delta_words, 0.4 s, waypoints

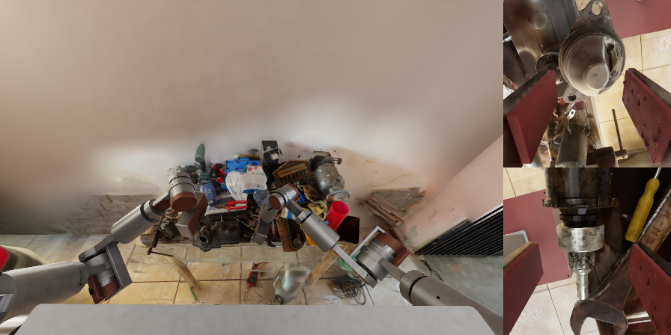R 19 807 396, -23 97 6, 25 -1 97, 53. L -222 687 361, 1 100 0, -20 0 -98, 41. Base. Camera 881, 0 68 73, 100 1 0

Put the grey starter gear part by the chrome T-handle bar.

R left 14 down 48 ccw 1 open 1 L right 0 tipaway 0 open 1 B500500500
